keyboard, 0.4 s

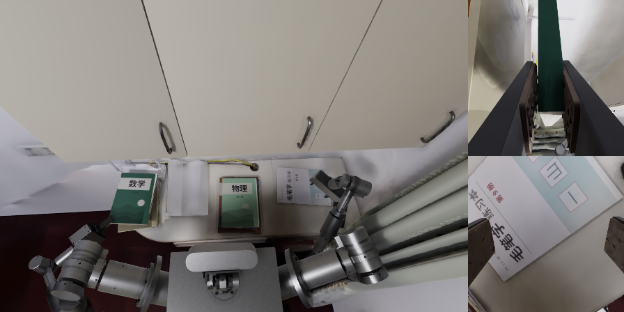R 417 1140 488, 2 96 29, 74 18 -65, 78. L -567 1195 353, 69 1 72, 1 -100 1, 13. Camera 1296, 1 86 51, 100 -1 0

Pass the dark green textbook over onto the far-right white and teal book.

R> x1 L> d68 r63 s18 e6 x13
